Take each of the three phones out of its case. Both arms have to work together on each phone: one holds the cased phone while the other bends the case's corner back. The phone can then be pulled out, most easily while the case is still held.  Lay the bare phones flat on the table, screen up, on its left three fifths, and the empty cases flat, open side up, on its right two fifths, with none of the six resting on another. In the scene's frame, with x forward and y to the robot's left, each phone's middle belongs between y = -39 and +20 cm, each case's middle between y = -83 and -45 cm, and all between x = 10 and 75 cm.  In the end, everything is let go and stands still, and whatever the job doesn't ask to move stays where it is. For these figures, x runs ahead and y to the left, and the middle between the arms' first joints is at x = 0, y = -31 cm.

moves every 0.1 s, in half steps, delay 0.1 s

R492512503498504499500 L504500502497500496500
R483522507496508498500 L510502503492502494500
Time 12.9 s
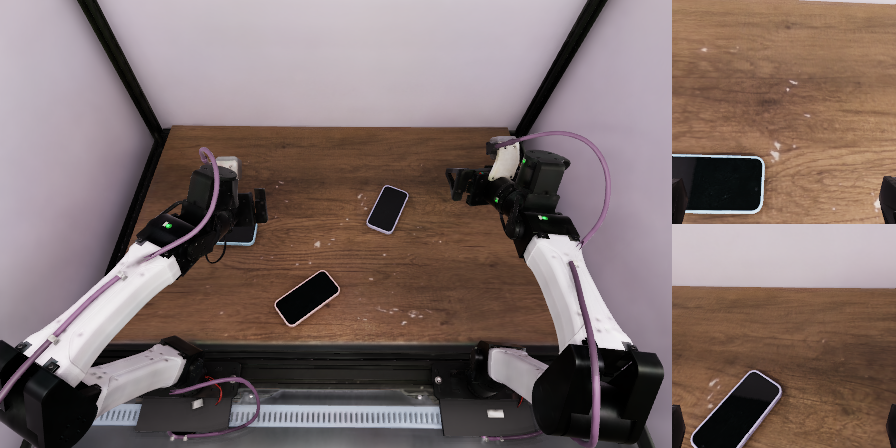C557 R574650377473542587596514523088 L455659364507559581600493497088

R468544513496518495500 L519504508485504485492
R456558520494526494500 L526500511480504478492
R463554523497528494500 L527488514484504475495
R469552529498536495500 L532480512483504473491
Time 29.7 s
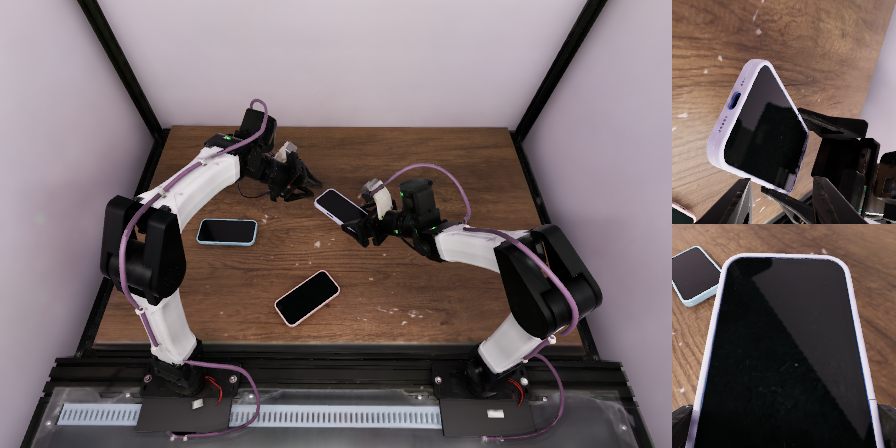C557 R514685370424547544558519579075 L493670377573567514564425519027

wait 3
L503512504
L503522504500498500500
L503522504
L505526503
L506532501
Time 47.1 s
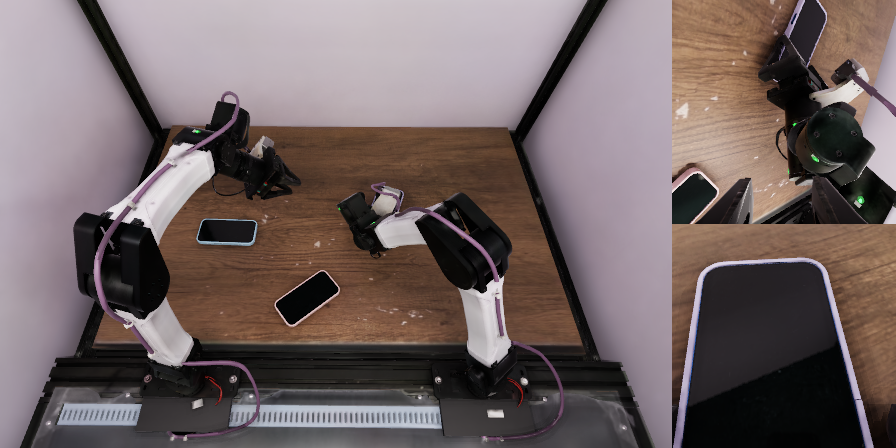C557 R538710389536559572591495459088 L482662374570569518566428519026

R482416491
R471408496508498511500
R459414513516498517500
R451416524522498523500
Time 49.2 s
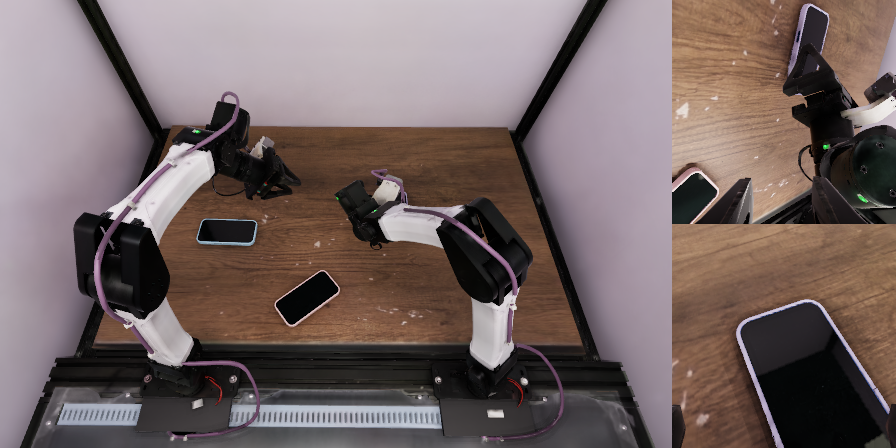C557 R537697387535559573591497458088 L482663374570569518566428519026

R502506496
R501504498
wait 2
R506502497498492499500
R511504492498484499500
R521506486498468499500
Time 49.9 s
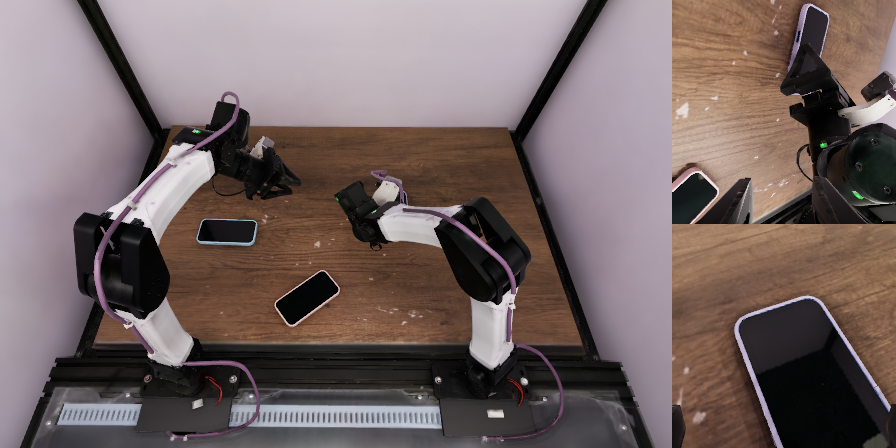C557 R536698387535559573591496459088 L482663374570569518566428519026

R529502484499460502500
R522486493503464504500
R510474507508464506500
R499476506508466506500
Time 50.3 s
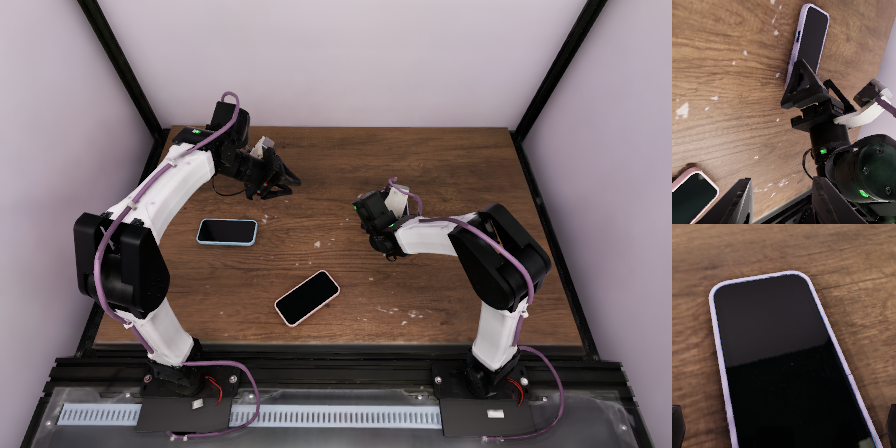C557 R542701384525562574596494472088 L482663374570569518566428519026

R504488497504466505500
R507488495504468505500
R511486497506468506500
R509486496507468504500
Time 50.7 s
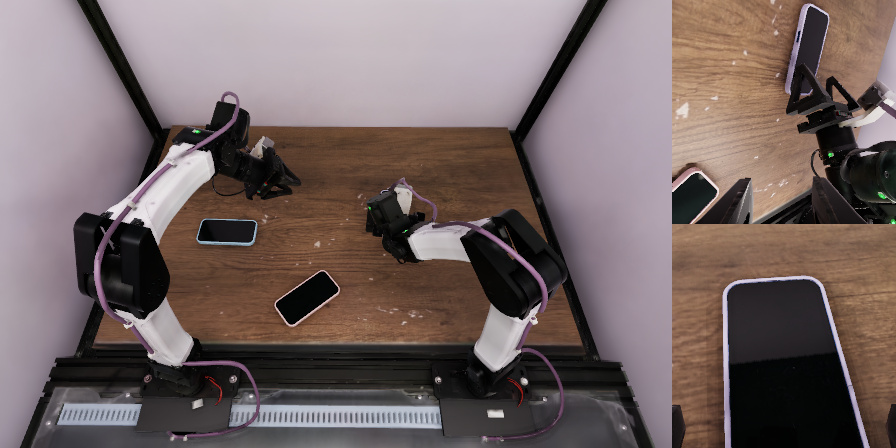C557 R544701383513562577599495487088 L482663374570569518566428519026

R503484499507474504500
R495482502507480504500
R492482503507486504500
R496484500505490503500
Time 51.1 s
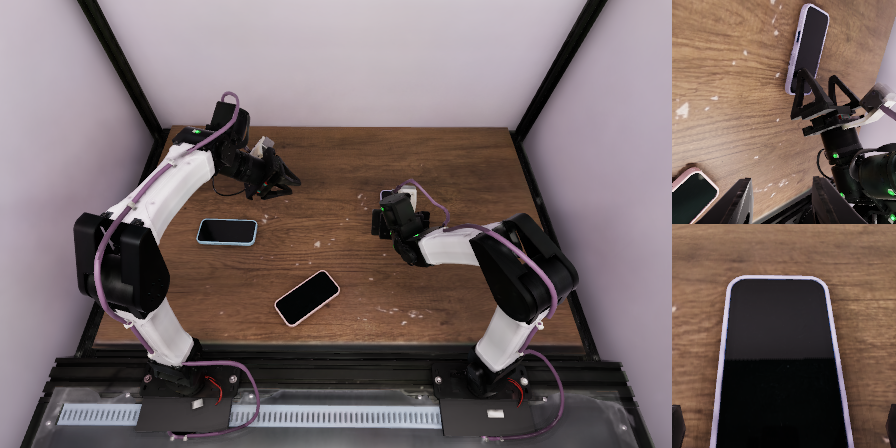C557 R544701383506562578600495496088 L482663374570569518566428519026

R501486498505494503500
R504486497505496503500
R503486499505498503500
R502490501
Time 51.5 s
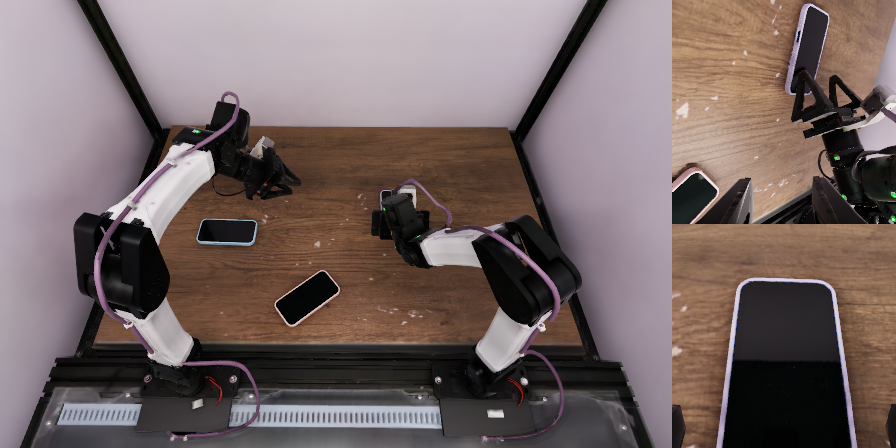C557 R544700382504561579600496498088 L482663374570569518566428519026

hold
hold
R503504499
hold
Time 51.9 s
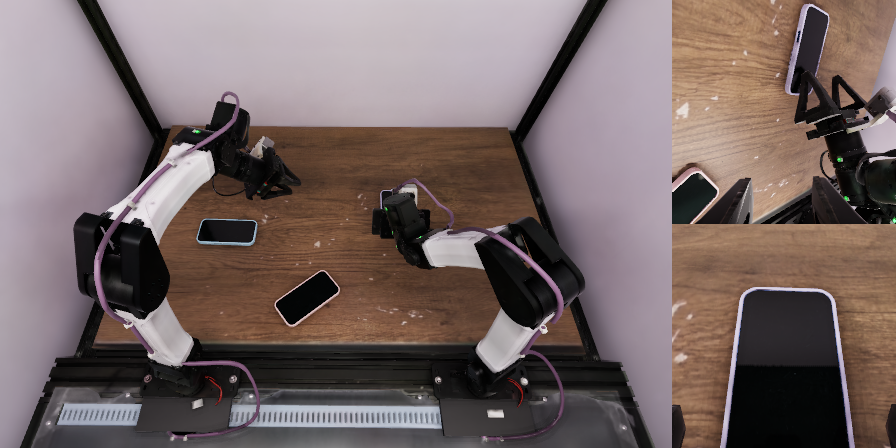C557 R544699383503560580600497499088 L482663374570569518566428519026

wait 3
R502516505
R502530513
R503542515
R502552513
R500544509
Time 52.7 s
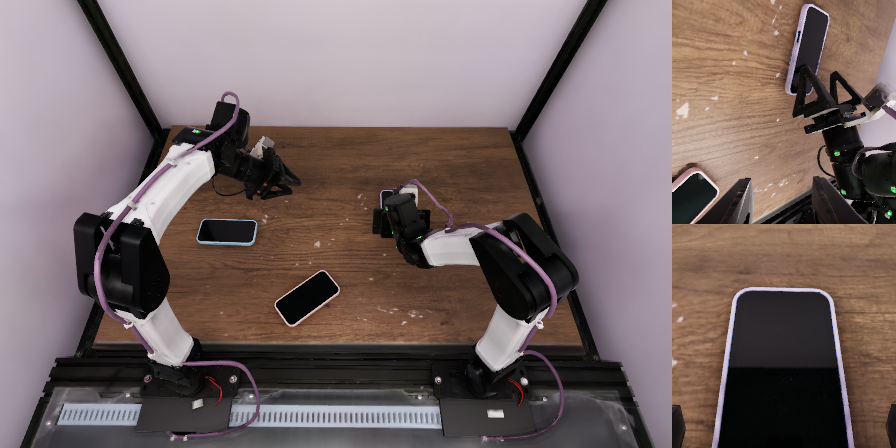C557 R545703384504560580600497498088 L482663374570569518566428519026

R496532507
R497526505
R498526504
R499530502
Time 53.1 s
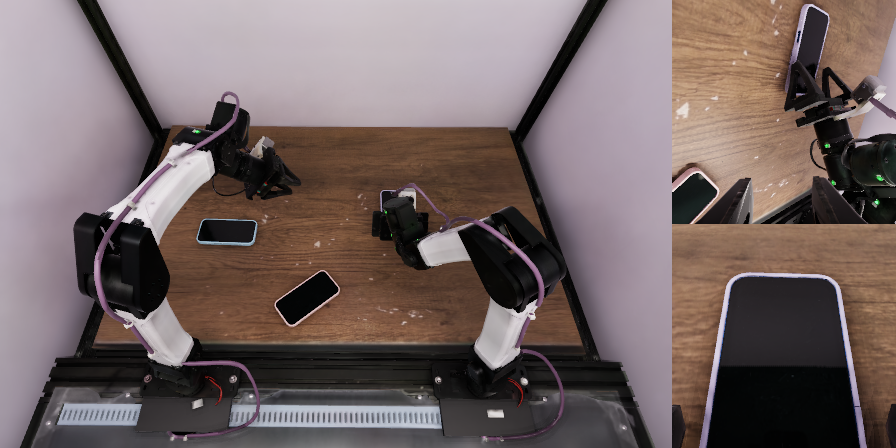C557 R545706385503559580600497498088 L482663374570569518566428519026

R500532500
R500528500
R501522498
R500518500
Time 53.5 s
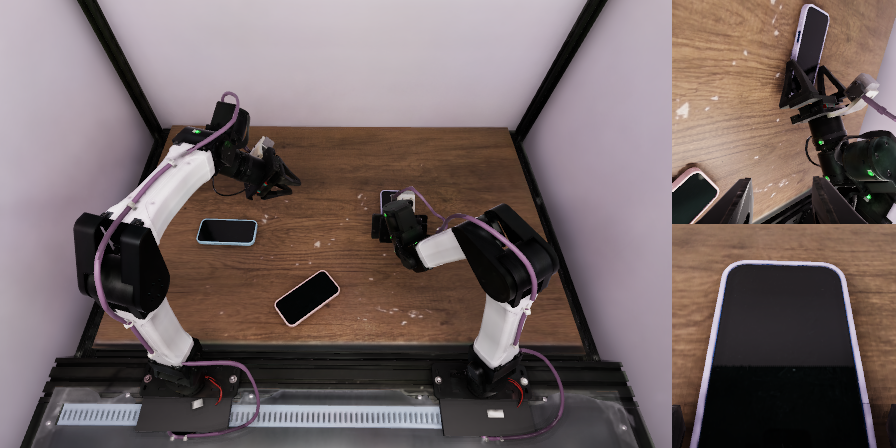C557 R545708385503559580600497498088 L482663374570569518566428519026

R500514500
R499516497
R500516496
R499516497
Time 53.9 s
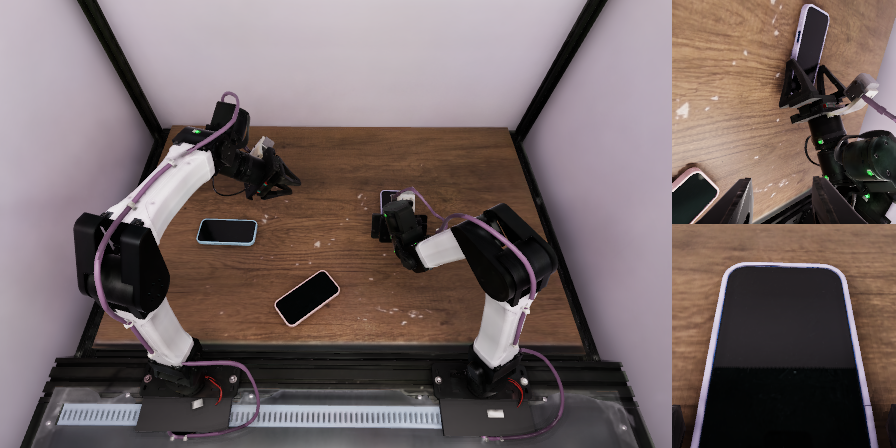C557 R544709386503559581600497498088 L482663374570569518566428519026

R502516496
R501510498
R499504497
R501504498
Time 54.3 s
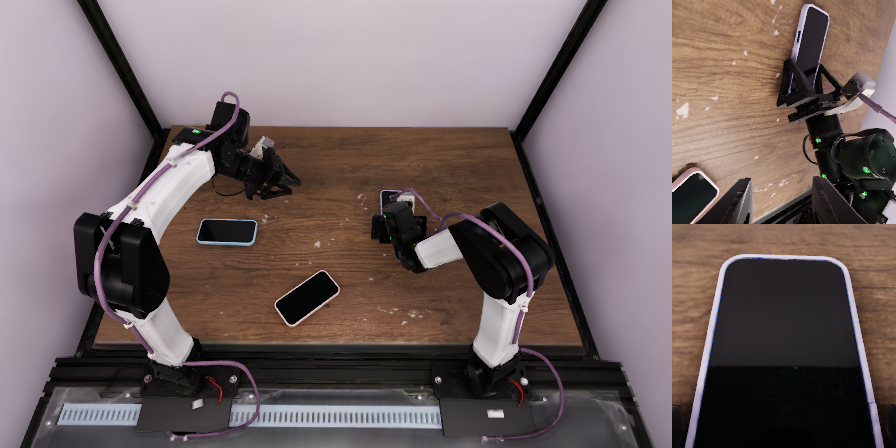C557 R544710386503559581600497498088 L482663374570569518566428519026

R502504496
R501504498
R501504498
R501504498
R501504498
R501504498
R501504498
R501504498
R501504498497500501470
R499504497497500501470
R502504496498502499481
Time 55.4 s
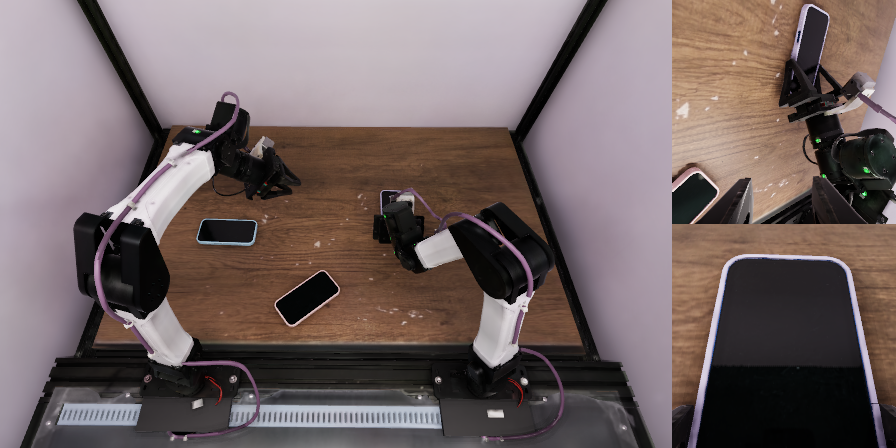C557 R544710386503559580600497499075 L482663374570569518566428520026

R502504496498502499483
R502504496498502499483
R502504496498502499483
R502494496
R504482497
R499460497498498499490
R496438495499496502490
R481424492500484504490
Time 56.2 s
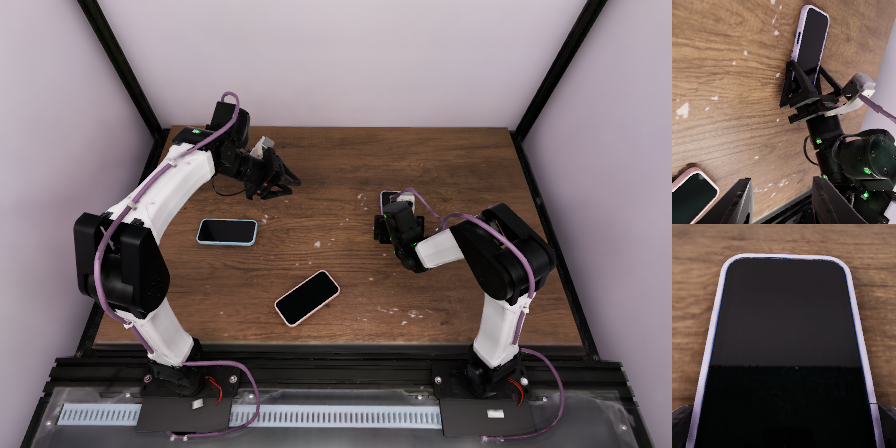C557 R545709384503562578600495500075 L482663374570569518566428520026

R464412495505474512490
R445408498513462518490
R430406499519452524490
R423410496520446526490 L502502501
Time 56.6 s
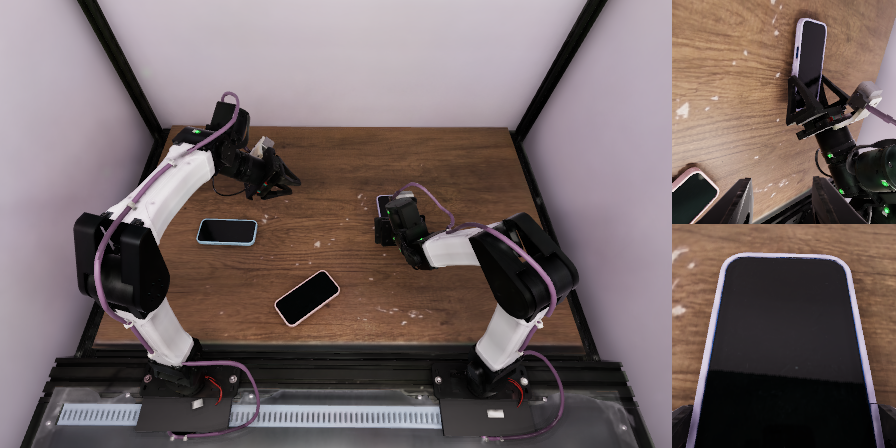C557 R541704380491567574599499513075 L482663374570569518566428520026

R421416492520442526490 L504502500
R419412491522440527490 L514508503
R414408491523440530490 L524514506
R413404488524438531490 L541522513
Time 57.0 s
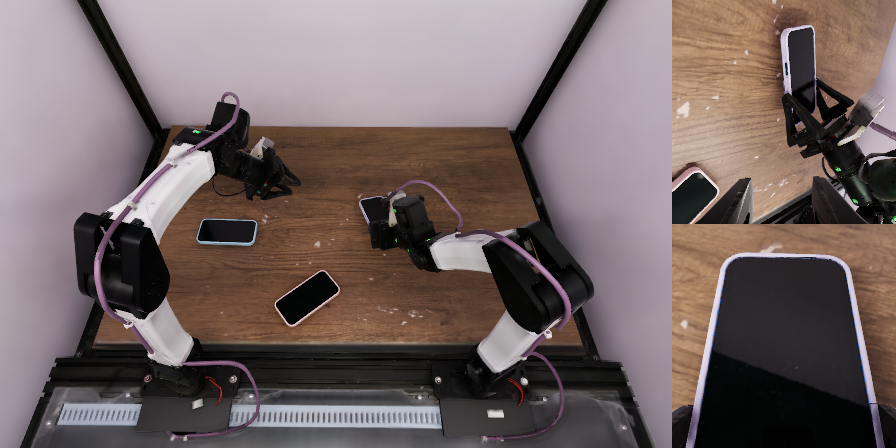C557 R534702376470567568594507534075 L482663373570569518566428521026

R415402489526438532490 L555528520
R432408496526452527490 L545520522
R435406499526456527490 L537514524508498497500
R437404503527460526490 L529506522508498497500
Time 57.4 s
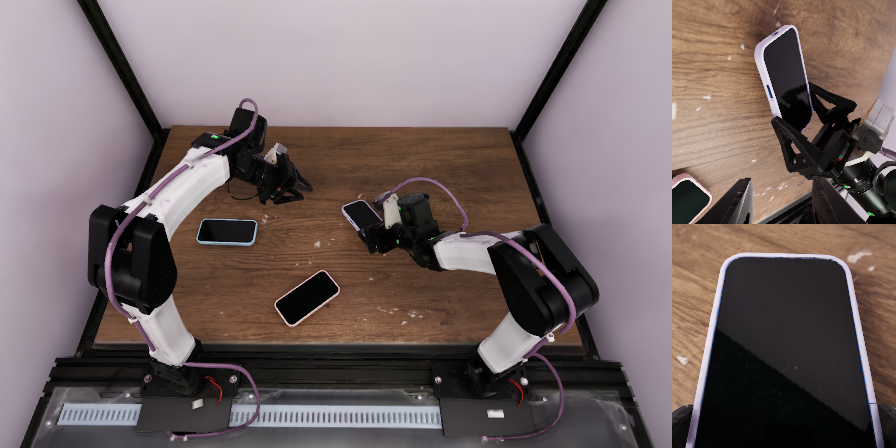C557 R527700372450564558582515555075 L488668374569570515567429522026

R439402504529460527490 L527504521508498497500
R446402512530468525490 L526504518508500497500
R449400516530472525490 L520500517508498497500
R453400520531474523490 L515498515508498497500
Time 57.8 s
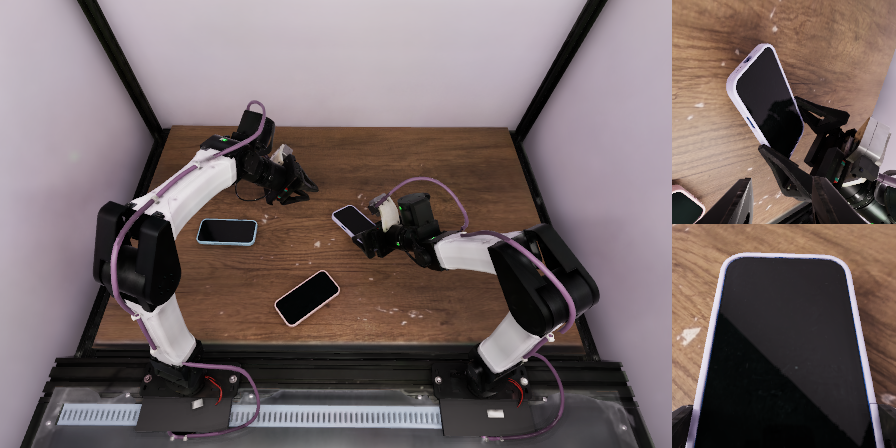C557 R522699368438562548572520566075 L492670375569570516567429522026

R452398522531474523490 L513496514507500499500
R453398525531476523490 L512496511505500498500
R454398528531478523490 L512496511505500498500
R456404527529480522490 L512494511506500497500
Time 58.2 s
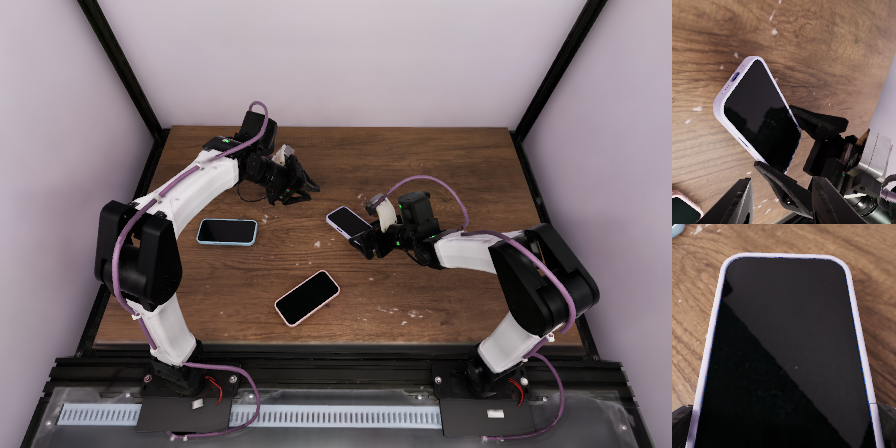C557 R520697367433560544567522571075 L492670375569570516567429522026

R459408526529480522490 L511492513508500497500
R464412526528484519490 L510492512508500497500
R467416528526486518490 L511492510508502497500
R471418530527490517490 L509492509508502497500
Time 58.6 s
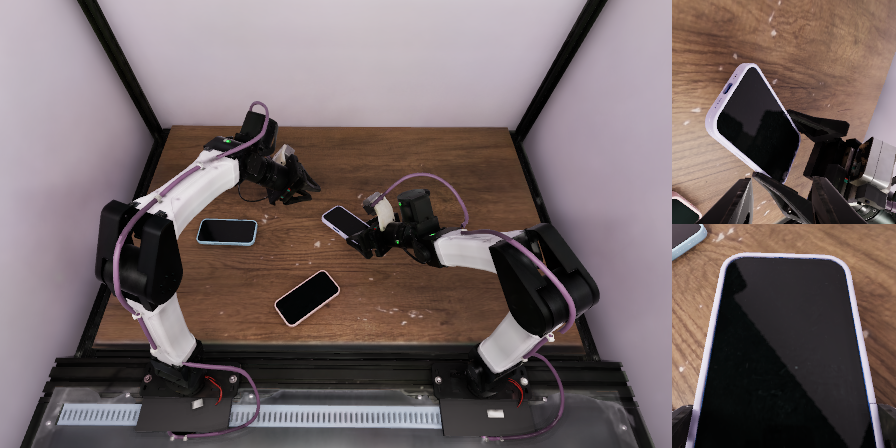C557 R518695366430558541563523574075 L492670376569570517567429522026

R472420531527490517490 L507494508505502498500
R474420532527492517490 L505496507
R474420532527492517490 L503498504
R475426530526494516490 L503496504
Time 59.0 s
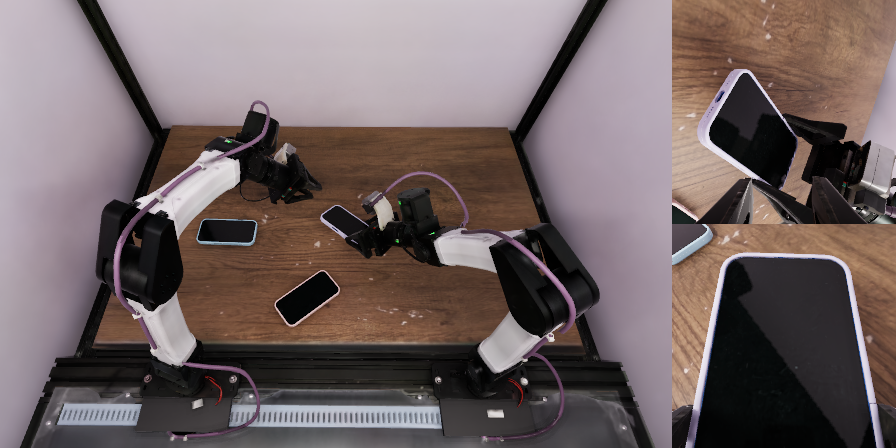C557 R517694367428557541561523576075 L493670376570570518566428521026

R481438524522494514490 L501494503
R489454517518496509490 L501492503
R494468511512498507490 L501494503
R499478506509500505490 L501492503
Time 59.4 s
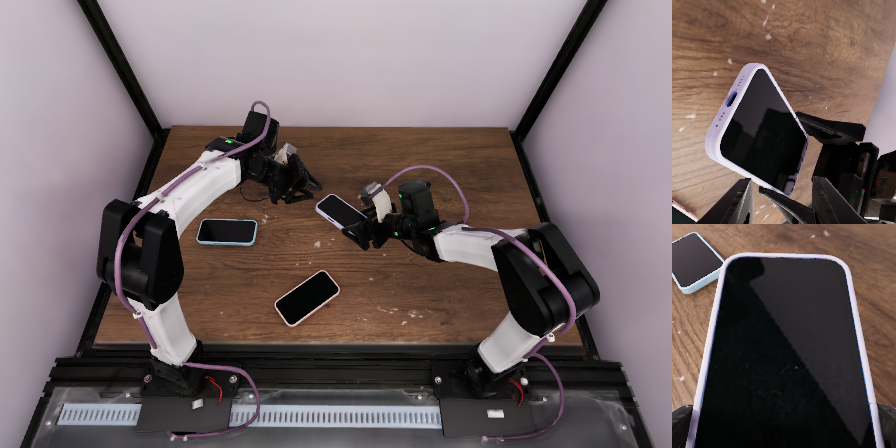C557 R515688369424550542558521579075 L493670376570570518566428520026

R498488504 L501492503
R501496503 L501494503
R503504499 L500496500
R503508499
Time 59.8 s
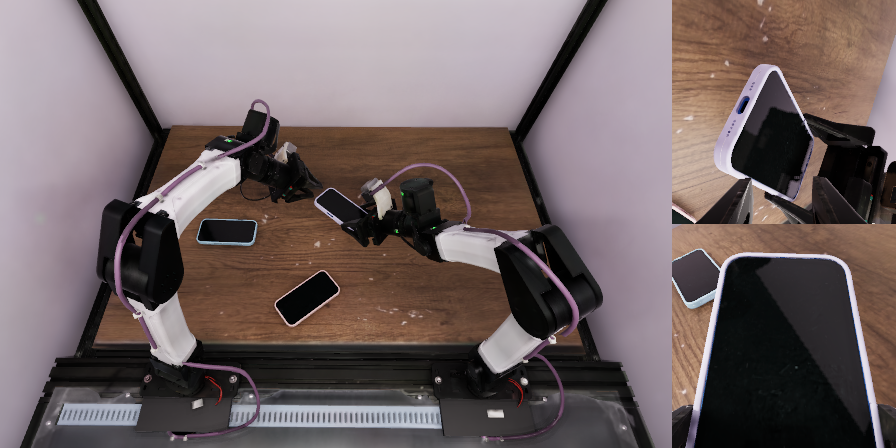C557 R514685370423546544557519580075 L494670377570569518566428520026

R501508498
R501508498
R501506498
R501508498
R503508499
R501506498
R503506499
R501506498 L501510498499502497500
R501506498 L503518499498504495500
R501506498 L504526500498504495500
R503506499 L507532499498502495500
R503506499 L506534497498502495500
R501506498 L506532497498502495500
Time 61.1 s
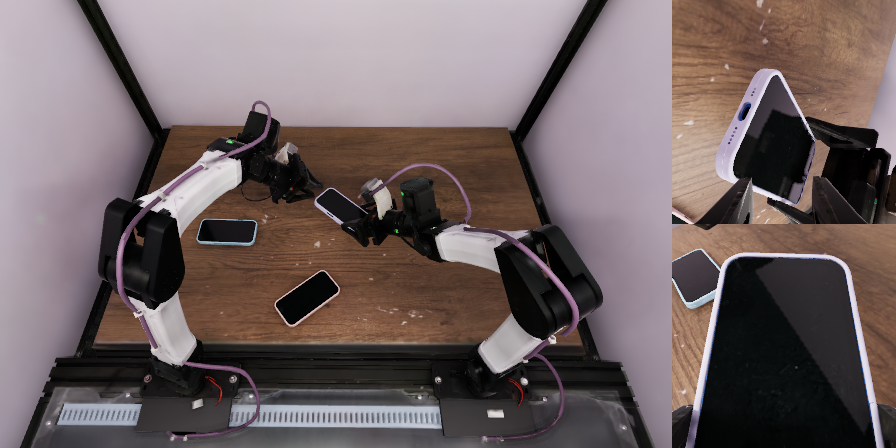C557 R514685370423546544557519580075 L494671377570569518566427518026

R501506498 L508528497498502495500
R503506499 L510528498498502495500
R503506499 L509528496496502495500
R501506498 L508524493496502495500
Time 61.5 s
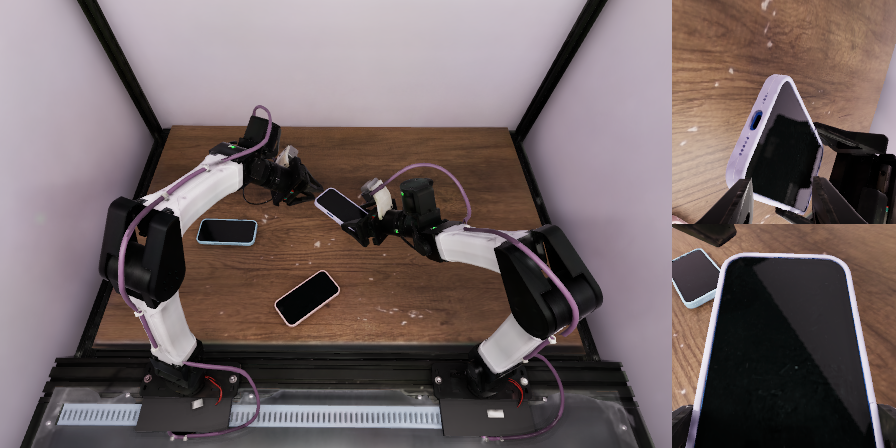C557 R514685370423547544557519580075 L494674378570568519566427518026

R501504498 L508518493496502495500
R501504498 L506514492496502495500
R501504498 L506514492496502495500
L507514490496502495500
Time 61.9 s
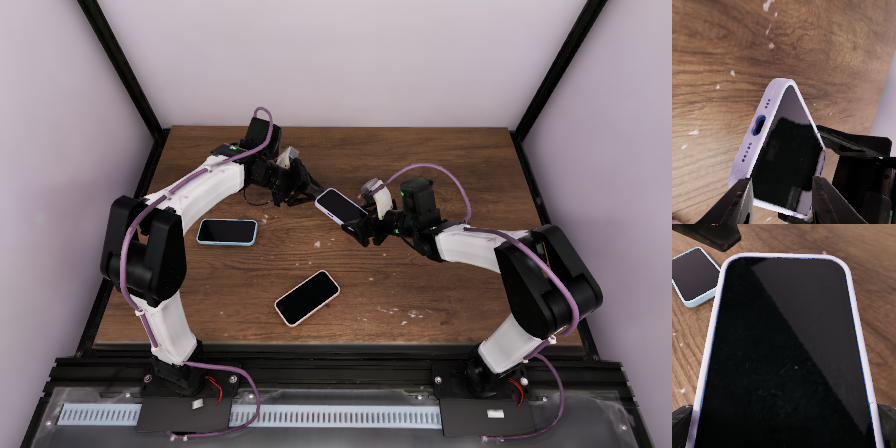C557 R514685370423547544557519580075 L494675378571568519566427517026

L505512491495502497500
L506508494
L502504496
hold
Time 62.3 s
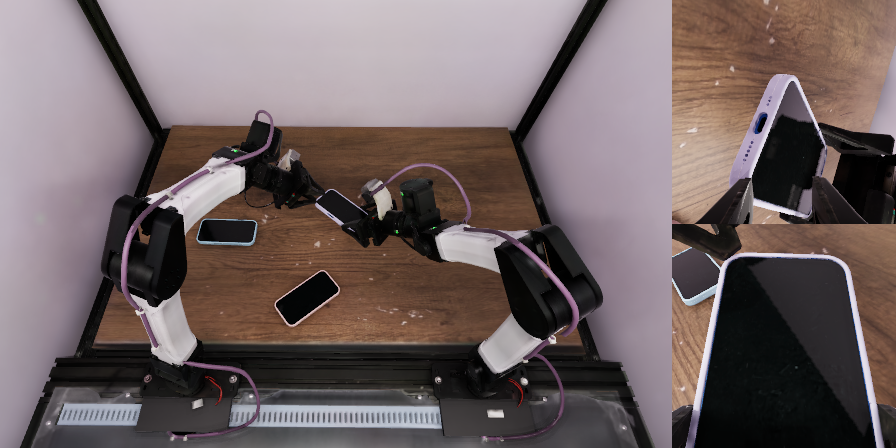C557 R514685370424547544558519580075 L495676377572567517565426518026

hold
hold
L501506498498500499500
L501512498496500500500
L501516498494502499500
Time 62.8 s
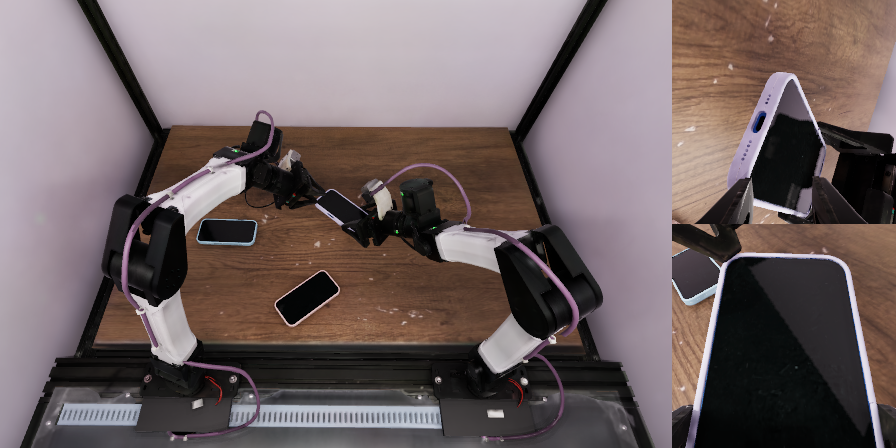C557 R514685370424548544558519579075 L495676377572567517564426518026

L501522498
L501524498
R497494501 L498520499
R496490503 L496516498
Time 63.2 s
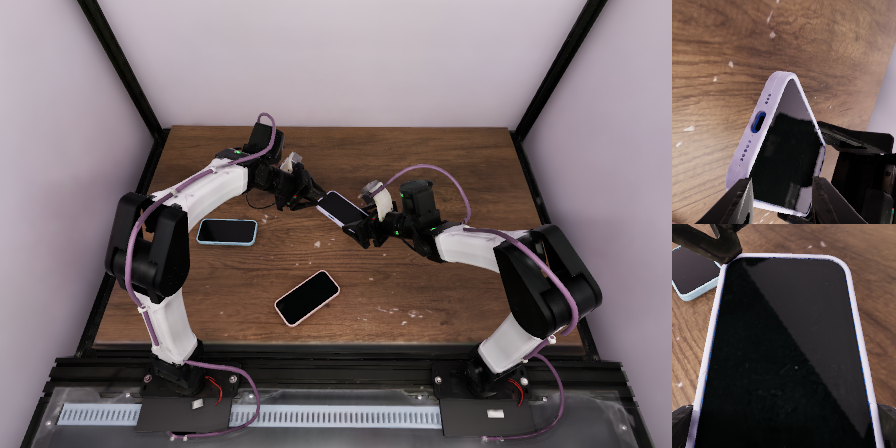C557 R515687370424549544558519579075 L496678377573566515564425519026

R496490503 L496514498
R496490503 L496514500
R495490502 L496514500
R495490502 L496514500
R495490502 L494514499
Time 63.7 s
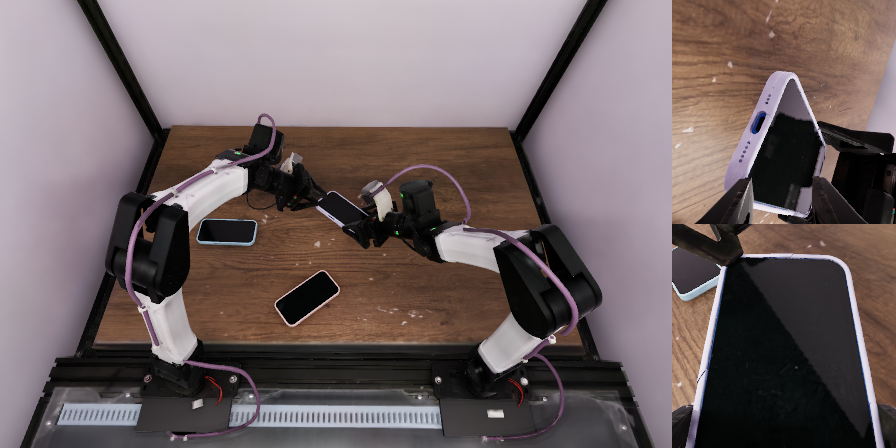C557 R515687370425549544558519579075 L496678377574566515563425518026

R496490503 L495512497
R496490503 L495512497
R496488503 L495510497
R496488503 L495510497
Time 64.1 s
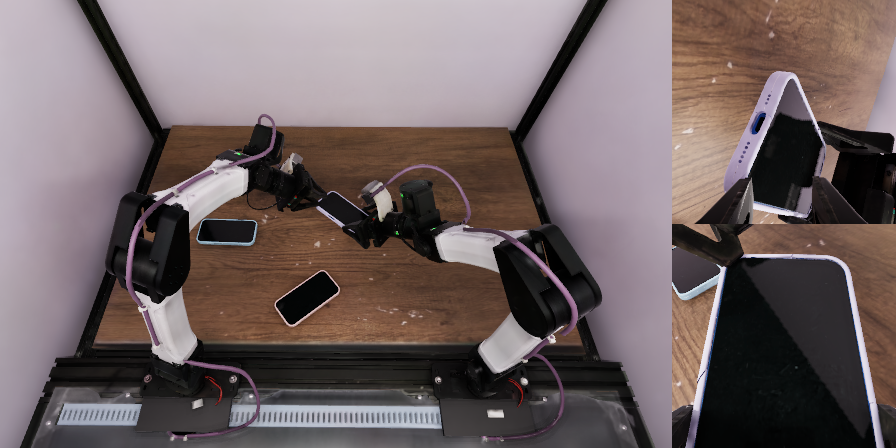C557 R515687370425549544558520579075 L496679377574566515564425519026

R496488503 L495510497
R496488503 L495510497
R495488502 L495508497
R496488503 L494508499
R496488503 L496508500
R498488504 L496508498
R496490503 L496506498
R496490503 L496506498
R496490503 L496506498
R496490503 L497504496
R496490503 L497504496
R496490503 L498504499
R498490504
R498490504
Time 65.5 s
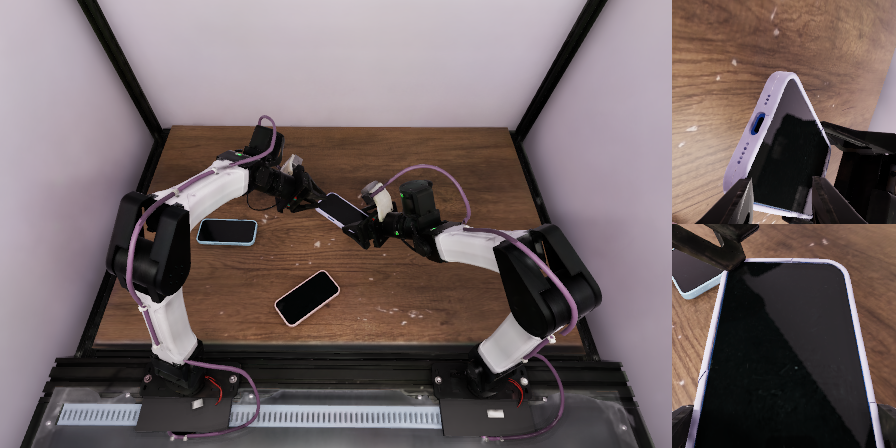C557 R515687369424549543558520579075 L496680377573567514564426519026

R498490504
R498492504
R500492504
R500492504 L499496502
R500494504 L502496501
